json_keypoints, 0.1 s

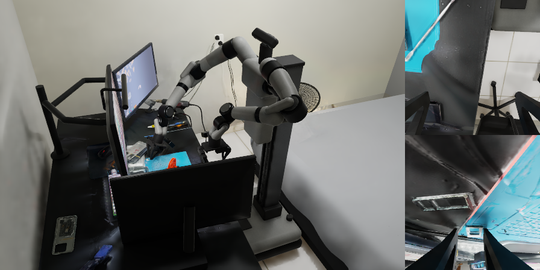R 546 -101 13, 48 13 -87, -26 96 0, 27. L 310 187 135, 1 1 -100, -100 -3 -1, 89. Camera 765 1258 1070, -29 -77 -56, -94 35 0
{"right": {"points": [487.7, -116.7, 116.7, 552.0, -124.0, 12.9, 539.6, -78.7, 12.7]}, "left": {"points": [308.3, 185.4, 254.6, 254.9, 185.2, 134.0, 364.3, 188.0, 135.2]}}

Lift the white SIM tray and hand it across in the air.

{"right": {"points": [485.8, -117.2, 114.2, 548.2, -120.9, 9.9, 538.0, -83.2, 9.8]}}
